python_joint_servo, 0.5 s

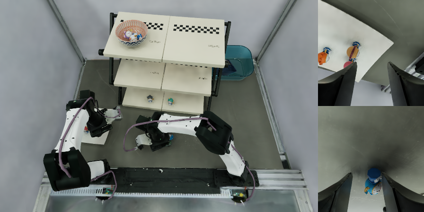R joints 65 122 89 -57 1 -44, 177 18 18, -2 -2 -100, 94 34 -3, 48. L joints 8 71 54 -67 9 75, 199 342 112, 11 -14 -98, -92 -39 -5, 52. Camera -145 21 958, 49 3 -87, 2 -100 -3
right.servo_j([1.137, 2.133, 1.546, -1.003, 0.011, -0.775])
right.gripper.move(0.048)
left.servo_j([0.143, 1.240, 0.947, -1.176, 0.158, 1.316])
left.gripper.move(0.052)

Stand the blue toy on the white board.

right.servo_j([1.124, 2.122, 1.539, -0.943, -0.026, -0.801])
right.gripper.move(0.043)
left.servo_j([-0.070, 0.935, 0.832, -1.112, 0.073, 0.769])
left.gripper.move(0.053)
